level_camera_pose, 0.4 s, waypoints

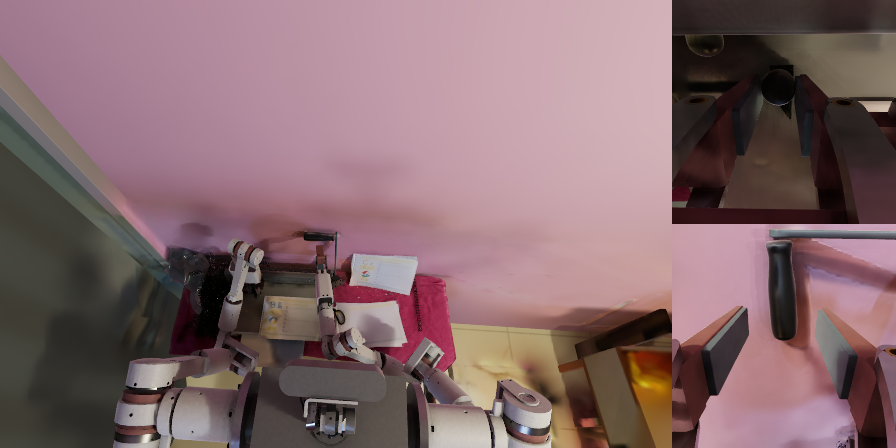R -39 1023 473, -11 30 95, -2 95 -31, 46. L -276 1244 437, 0 100 -6, 100 0 -7, 22. Camera 1323, 1 87 49, 100 -1 0
R490756368489530595498595469046 L431811359500600494600500493022

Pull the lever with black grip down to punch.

R487760384488531594498595469045 L431811359500600494600500493008
